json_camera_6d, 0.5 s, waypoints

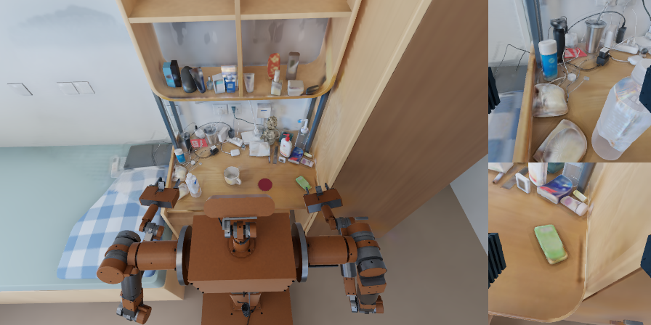R 367 130 1284, 4 -41 91, 96 -25 -15, 88. L -378 93 1279, 14 -60 79, 99 8 -12, 88. Camera 1339, -2 -55 -83
{"right": {"position": [0.367, 0.130, 1.284], "rotation": [-0.293, -0.875, -0.386, 0.956, -0.251, -0.154], "gripper": 0.088}, "left": {"position": [-0.378, 0.093, 1.279], "rotation": [-0.008, -0.799, -0.602, 0.990, 0.080, -0.118], "gripper": 0.088}}

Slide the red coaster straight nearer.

{"right": {"position": [0.254, 0.103, 1.365], "rotation": [-0.178, -0.984, -0.006, 0.982, -0.177, -0.061], "gripper": 0.088}, "left": {"position": [-0.344, 0.161, 1.324], "rotation": [0.131, -0.730, -0.671, 0.831, 0.450, -0.328], "gripper": 0.088}}
